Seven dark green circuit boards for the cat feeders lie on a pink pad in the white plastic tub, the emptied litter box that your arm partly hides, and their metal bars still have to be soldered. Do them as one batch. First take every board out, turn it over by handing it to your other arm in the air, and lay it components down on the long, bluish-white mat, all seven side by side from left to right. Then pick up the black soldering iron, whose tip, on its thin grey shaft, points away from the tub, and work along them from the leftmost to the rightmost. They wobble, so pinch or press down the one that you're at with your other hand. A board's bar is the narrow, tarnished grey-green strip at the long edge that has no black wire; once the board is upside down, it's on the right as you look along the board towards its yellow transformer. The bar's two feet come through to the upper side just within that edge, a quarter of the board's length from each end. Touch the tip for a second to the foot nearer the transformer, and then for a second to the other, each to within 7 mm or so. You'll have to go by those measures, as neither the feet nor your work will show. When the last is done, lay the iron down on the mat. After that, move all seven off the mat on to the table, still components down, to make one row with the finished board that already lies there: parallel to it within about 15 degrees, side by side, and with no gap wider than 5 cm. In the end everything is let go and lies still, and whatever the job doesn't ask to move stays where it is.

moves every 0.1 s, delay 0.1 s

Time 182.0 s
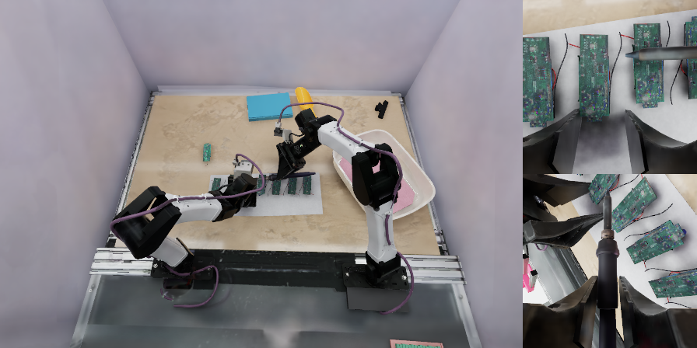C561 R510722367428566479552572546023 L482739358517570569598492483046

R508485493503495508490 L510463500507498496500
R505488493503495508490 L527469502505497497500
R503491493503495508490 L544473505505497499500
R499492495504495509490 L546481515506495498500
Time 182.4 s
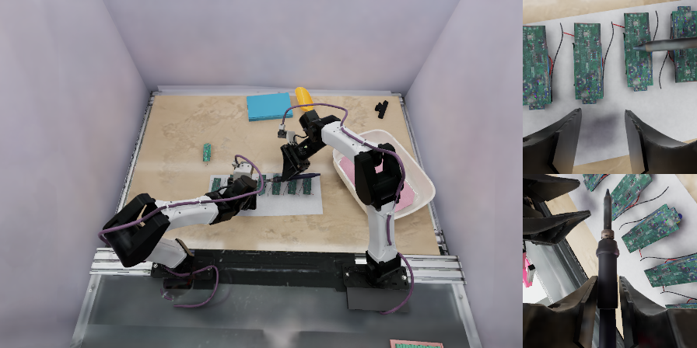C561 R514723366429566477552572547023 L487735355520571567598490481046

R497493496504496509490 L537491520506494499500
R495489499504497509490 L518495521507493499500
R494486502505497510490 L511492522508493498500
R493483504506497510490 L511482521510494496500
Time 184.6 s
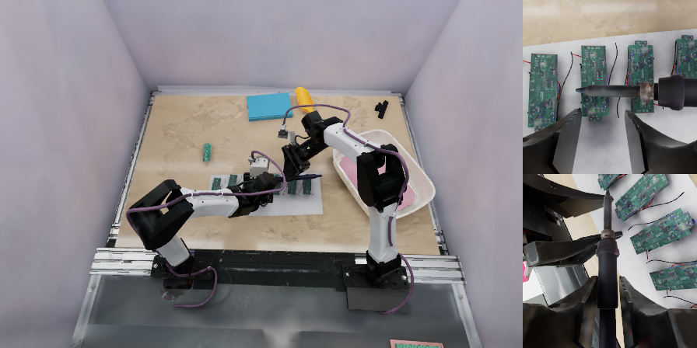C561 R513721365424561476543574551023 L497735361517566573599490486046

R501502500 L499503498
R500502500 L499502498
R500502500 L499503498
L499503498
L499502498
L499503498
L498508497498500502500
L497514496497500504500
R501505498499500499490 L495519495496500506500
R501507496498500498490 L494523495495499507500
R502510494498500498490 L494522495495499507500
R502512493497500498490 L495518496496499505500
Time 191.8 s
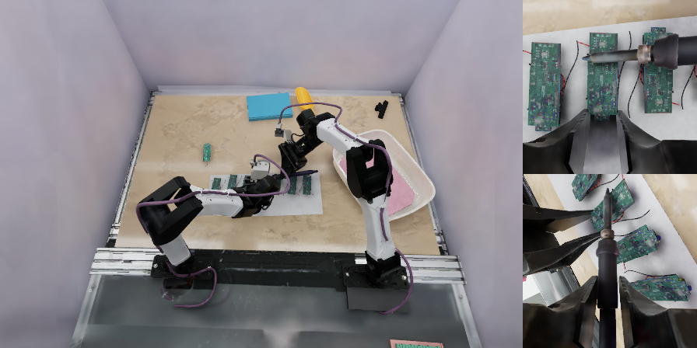C561 R512728371429565474548573550023 L495740360511569572599497488028

R506488504499502504490 L500504498
R506488504499502504490 L500504498
R506488504500502504490 L500504498
R504489503500501503490 L500504498
R500490502500501503490 L500504498
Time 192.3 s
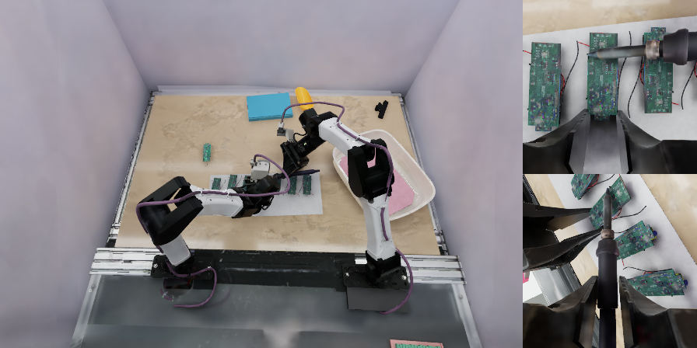C561 R514727372428564474548573548023 L495740360511569572599497488028

R496490500501500503490 L501504498
R495491499501499503490 L501504498
R495493499 L501504498
R497493499 L500504498
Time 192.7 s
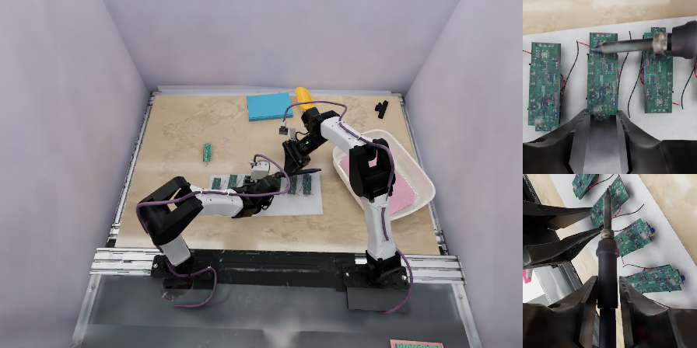C561 R515726372427563474548574547023 L495740360511569572599497488028

R498495500 L500504498
R499496500 L500504498
R500496501 L500504498
R500497501 L500504498
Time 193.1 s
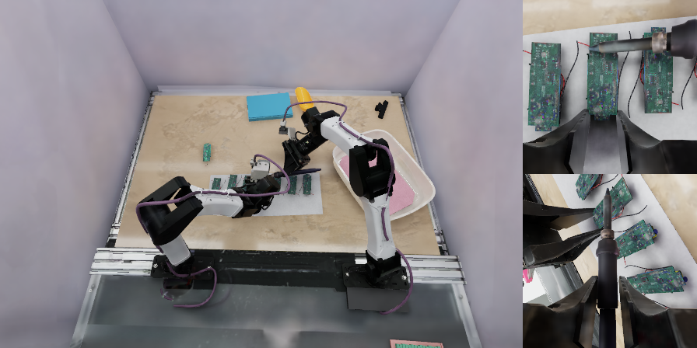C561 R514726372426562474547575547023 L495740360511569572599497488028

R500497501 L501504498
R500497501 L501504498
R500497501 L501504498
R500498500 L500504498
L500504498
L500504498
L500504498
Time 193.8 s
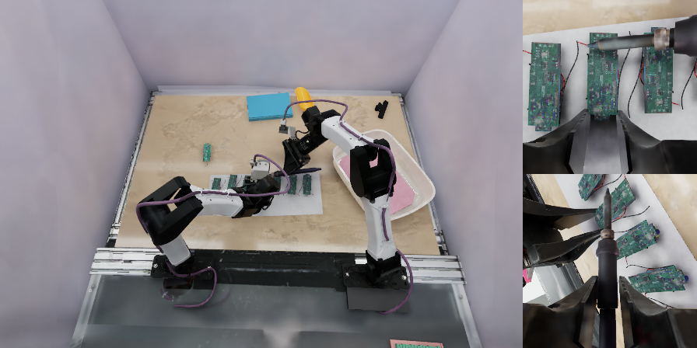C561 R514724373426562475547574548023 L495740360511569572599497488028

R500502500 L500504498
R500502500 L500504498
R501506499 L500504498
R502510499498500499490 L501504498
R503513498497500499490 L501504498
R504516497496500499490 L500504498
R504517496495500499490 L500504498
R503518496495500499490 L500504498
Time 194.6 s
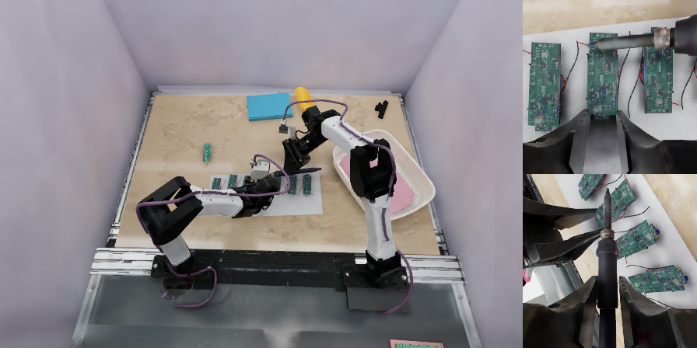C561 R514724373426562475546574549023 L495740360511569572599497488028

R502518495494500498490 L501504498
R502517495494500498490 L501504498
R502517495494500498490 L500504498
R502517495494500499490 L500504498
R502517496495500499490 L500504498
R501516496495500499490 L501504498
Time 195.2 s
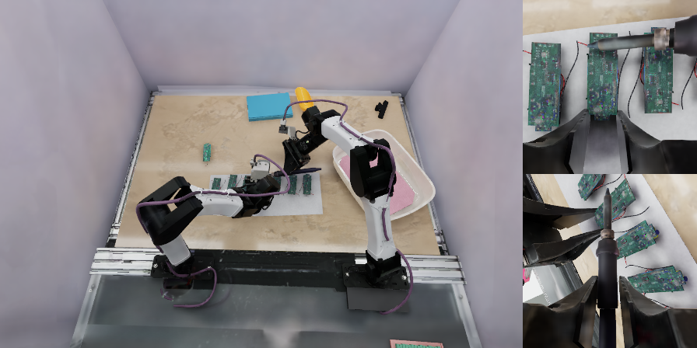C561 R514725373426562474546574548023 L495740360511569572599497488028

R501514497496500499490 L500504498
R501508497 L500504498
R501503499 L500504498
R501503499 L501504498
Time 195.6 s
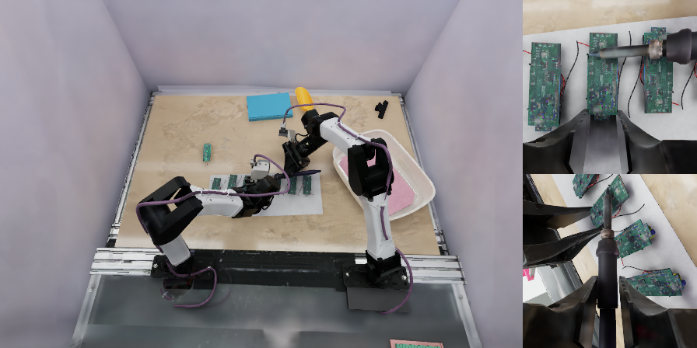C561 R515728372426561472546576546023 L495740360511569572599497488028

R501503499 L501504498
R501503500 L500504498
R501503500 L500504498
R502502500 L500504498
R502502500 L501504498
R502502500 L500504498
R501502500 L500504498
R501502500 L500504498
R501502500 L501504498
R502502500 L501504498
R501502500 L500504498
R501502500 L500504498
R501502500 L500504498
R502502500 L501504498
R502502500 L500504498
R501502500 L500504498
L500504498
L501504498
L501504498
L501504498
L500504498
L500504498
L500504498
L500504498
L500504498
L500504498
L501504498
L501504498
R500491502503501500490 L501504498
R500481503505501501490 L500504498
R500474503507501501490 L500504498
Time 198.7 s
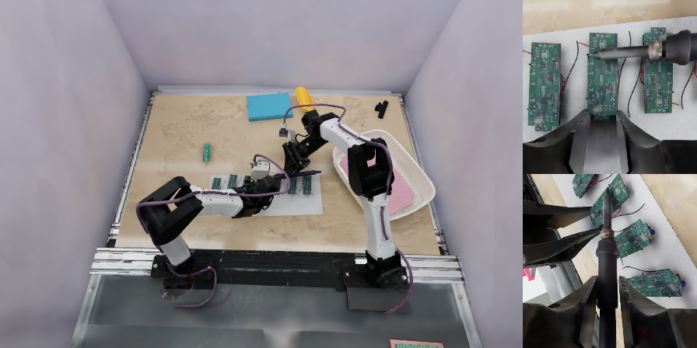C561 R515728372425561472545577546023 L495740360511569572599497488028

R500466504509501502490 L500504498
R504464503509502502490 L501504498
R508463502508503503490 L501504498
R510464499506505505490 L501504498498501500519
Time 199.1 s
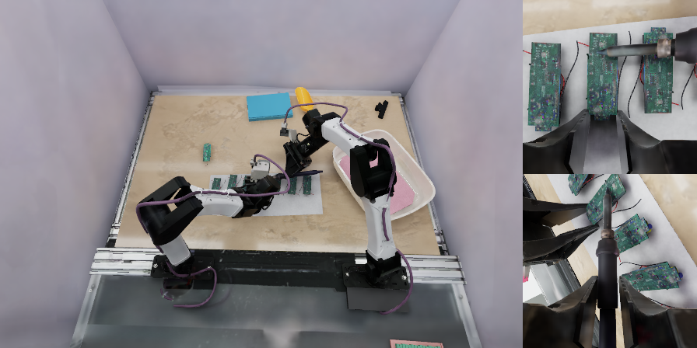C561 R516727371428565475549573548023 L495740360511569572599497488028

R511464498505506507490 L500504498498501500519
R512465498505508508490 L500504498498501500517
R510465501505509509490 L495506498497500502500
R507465502506509509490 L497500499498500501500
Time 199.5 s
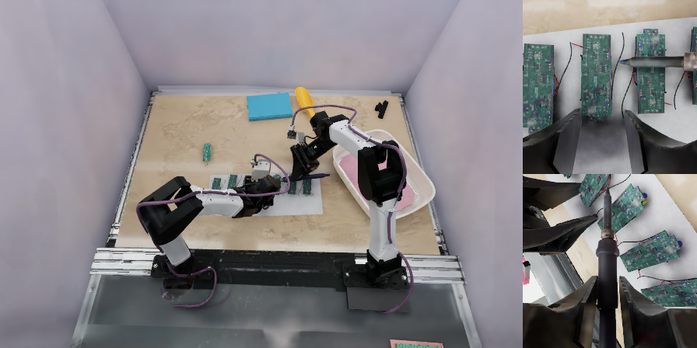C561 R524727367429567478554572544023 L496740360513569571599495487046

R506466503506509510490 L498494499500501499500
R506467502507509510490 L501484500501501496500
R507468502507509510490 L503474501503501493500
R507469502507509510490 L506468497503501494500
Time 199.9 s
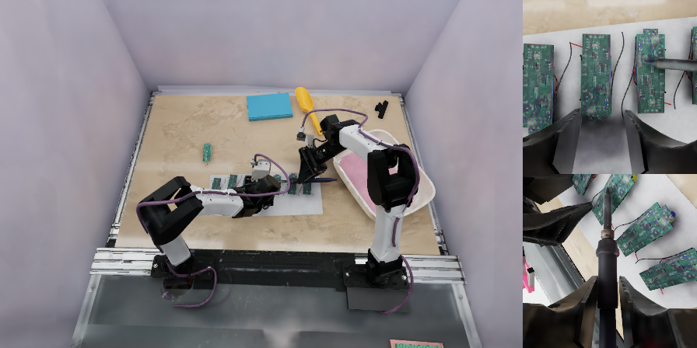C561 R529726365428567484558571539023 L497739359514570570599494487046

R506469504507509510490 L510464494504500495500
R503474505507509509490 L525470493503499497500
R501479505507508509490 L541475495503499498500
R496482506507506509490 L542485503503498498500
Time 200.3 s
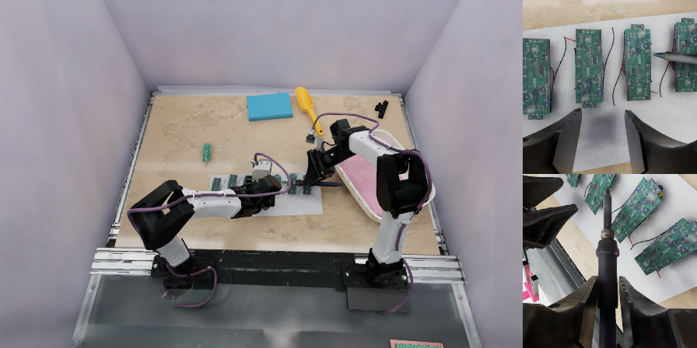C561 R533726363427567489561571535023 L500735357516570570599491485046

R493482508507505509490 L531499508503497499500
R491478511508503510490 L512505511503496501500
R491474512508502509490 L505501512504496500500
R491473512508502509490 L506490512506497498500
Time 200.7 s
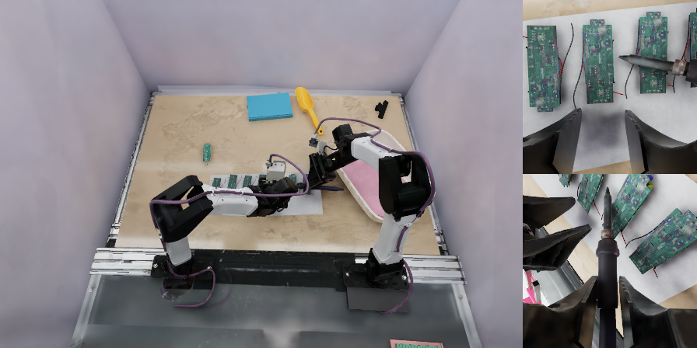C561 R534729362426567492562572532023 L509739356515572567599493485046

R492472511507501509490 L507482513507498496500
R492472510507501509490 L507482513507498496500
R492471509507501509490 L507482513507498496500
R492473509506501508490 L507482512507498496500
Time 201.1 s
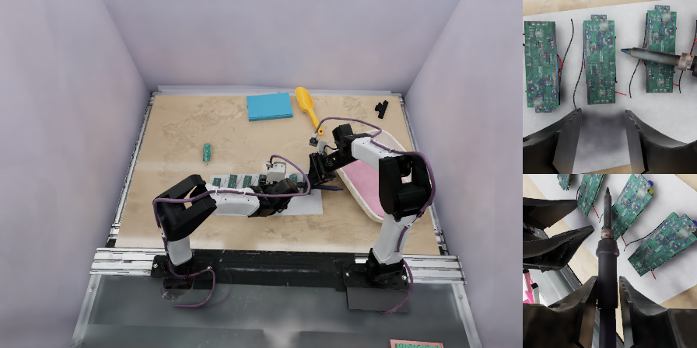C561 R534728363426567495562571534023 L509740356514573567599494485046

R492478506504500508490 L507482513507498496500
R493486503501499507490 L506483512506498496500
R494492502500499505490 L505485509505498497500
R496496502500499503490 L503489506503499498500
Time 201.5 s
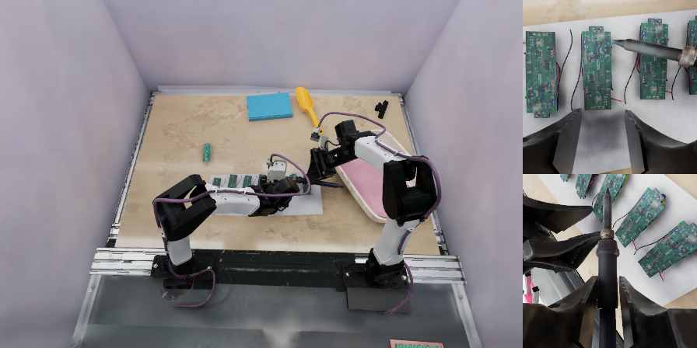C561 R532722364422563498558573536023 L510737358515569570599492487046

R498499501 L501493502
L500495501
R500503499 L500496500
R500504499 L500497499
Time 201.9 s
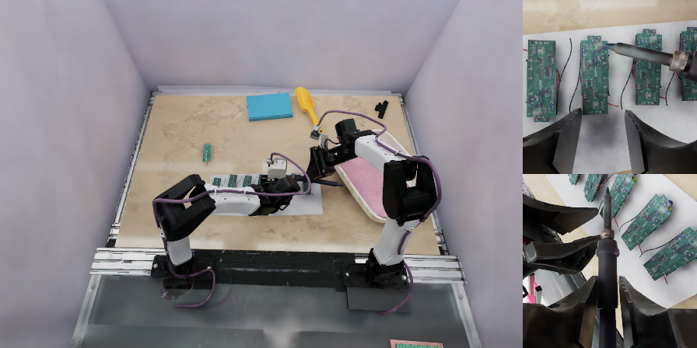C561 R532721365421561498557574537023 L511736359515568572599491487046

R501504499
R501504499
R500504499 L499502499
R500504499 L499502499
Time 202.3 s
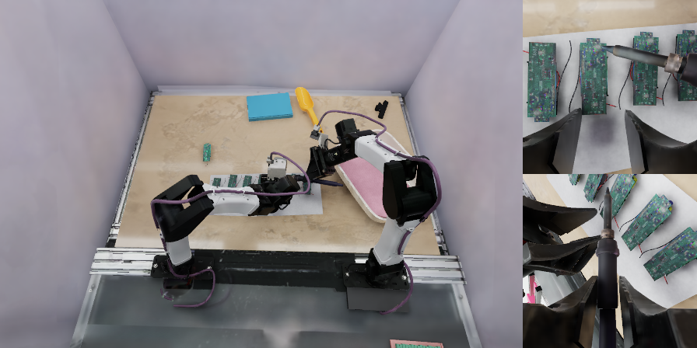C561 R532721365421561498557574537023 L511735359516568572599491487046

R500503499 L499502499
R501503499 L499502499
R500503499 L499502499
R500502499 L499502499
L499502499
L499502499
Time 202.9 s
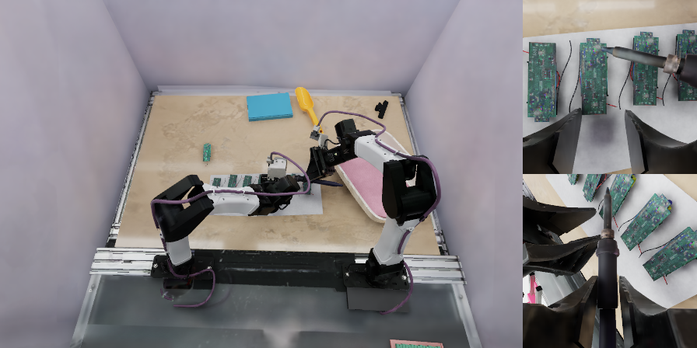C561 R532722365421561498557574536023 L511735359516568572599491487046

L499502499
L499502499
L498507498499500502500
L496512498498500503500
R501503500499500499490 L495517498498500504500
R501504501498500499490 L493521498497500505500
R500505502 L493522497497501506500
R500505502498500499490 L494521497497501505500
R500502502 L495516498498500504500
L495514498498500503500
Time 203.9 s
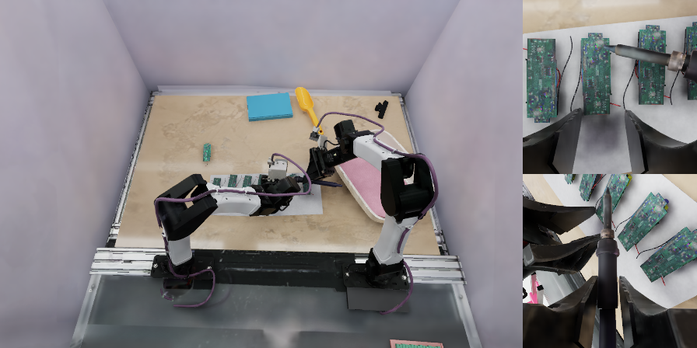C561 R532724365421562497557575535023 L510738359514569571599494486046

L496513498498500502500
L496512498
L496512498
L496512498
L496511498
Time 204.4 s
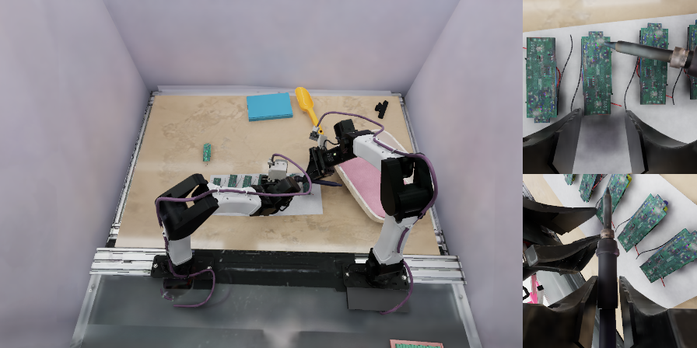C561 R532723365421562497557574535023 L510739359513570571599495486046

L497509498
L498505499
L498505499
L497505498
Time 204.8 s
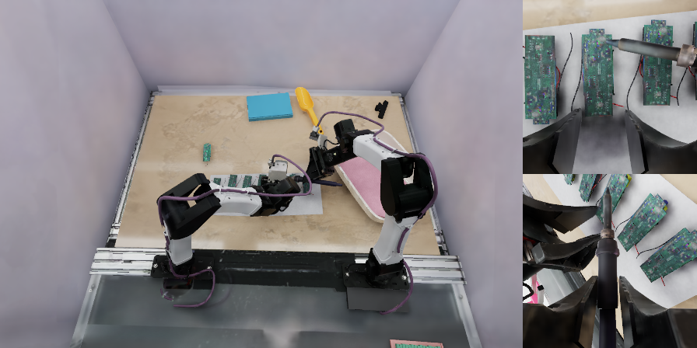C561 R532723365422562496557574534023 L510740359513570571599495486046

R500503500499500500490 L496505498
R500505500 L494505498
R500509500498500500490 L494505498498499501468
R500510499497500500490 L494505498498499501468
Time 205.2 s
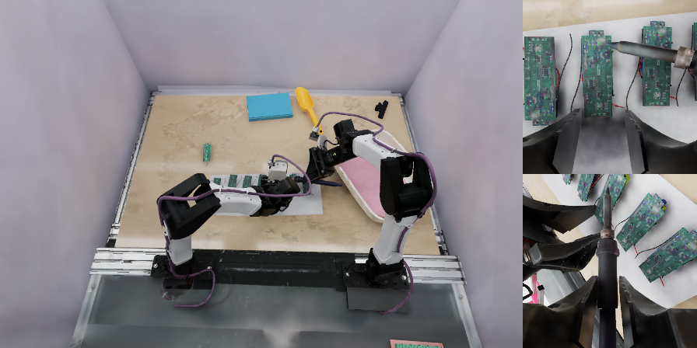C561 R532725365422562496558575533023 L509740359513569571599496486039

R500511499 L496505497498500501476
R500510499497500500490 L497505496498500501487
R500507499 L497505496498500501487
R500506499 L497505496498500501487
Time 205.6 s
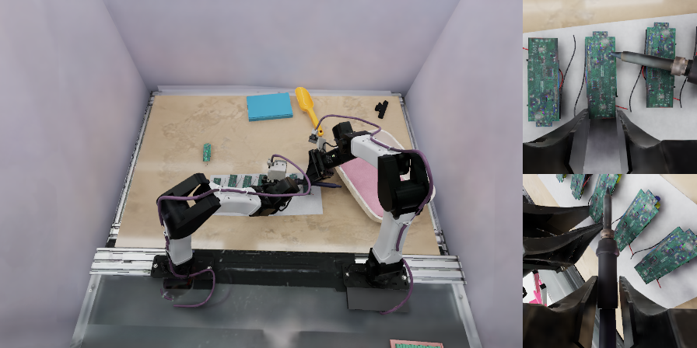C561 R532727365422563494558575531023 L509740359513569571599496486028

R499504500 L497505496
R499504500 L497504496
R500504500 L497505496
R500504500 L497504496
R500504500 L497504496
R499504500 L497504496
R500504500 L497504496
R500503500 L497504496
R501503499 L497504496
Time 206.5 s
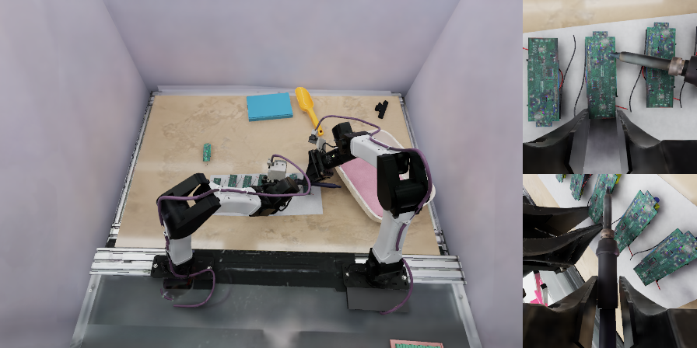C561 R532728365422562493557576531023 L509740359513569571599496486028

R501503499 L497504496
R501502498 L497504497
R501502498 L497504496
R501502498 L497504496
